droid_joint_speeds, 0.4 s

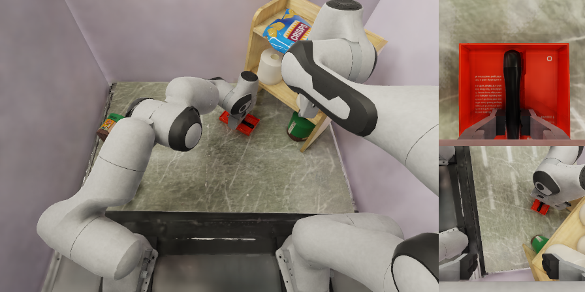R joints 3 -31 6 -139 2 107 -30, 378 -246 412, -2 -2 -100, 99 -14 -2, 77. L joints -25 62 -13 -73 16 133 127, 603 -119 18, 0 1 -100, -82 57 0, 15. Camera -102 18 952, 51 -3 -86, -1 -100 3

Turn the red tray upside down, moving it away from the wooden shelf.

[0.00, 0.00, 0.00, 0.00, 0.00, 0.00, 0.00, 0.00, 0.00, -0.01, 0.00, 0.00, 0.00, -0.01, 0.00, 0.87]
